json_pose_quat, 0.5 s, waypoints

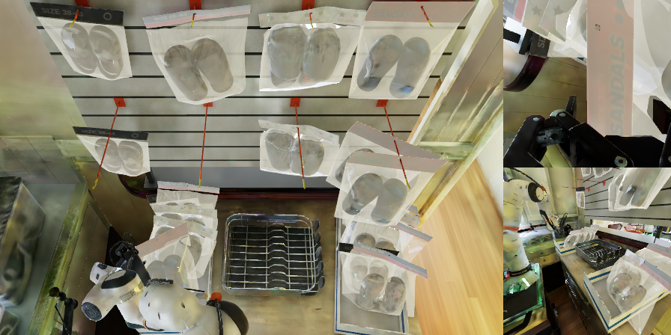R 556 440 167, 81 -11 -58, -57 -40 -72, 76. Camera -16 2 1504, 59 2 -80, 3 -100 0
{"arm": {"position": [0.556, 0.440, 0.167], "rotation": [0.207, -0.730, 0.506, -0.410], "gripper": 0.076}}

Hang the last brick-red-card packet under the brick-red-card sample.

{"arm": {"position": [0.571, 0.441, 0.161], "rotation": [0.200, -0.728, 0.505, -0.419]}}
